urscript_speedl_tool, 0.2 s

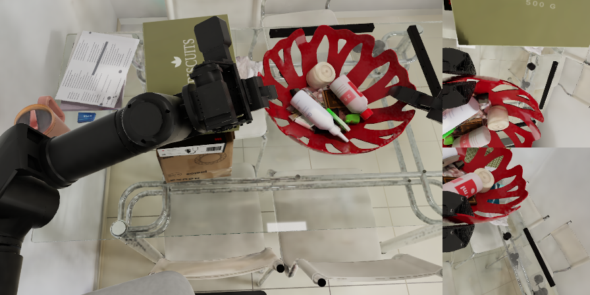R 367 620 399, -35 62 70, 86 51 -3, 6. L 94 620 391, 42 75 51, 86 -51 3, 6. Camera 1053, 0 92 40, 100 0 0

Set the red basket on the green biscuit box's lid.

speedl(in_tool([0.069, -0.193, 0.002, -0.05, -0.02, 0.03]), a=5) # right
rq_move(255) # right
speedl(in_tool([0.164, -0.046, -0.129, -0.01, 0.00, 0.02]), a=5) # left
rq_move(255) # left
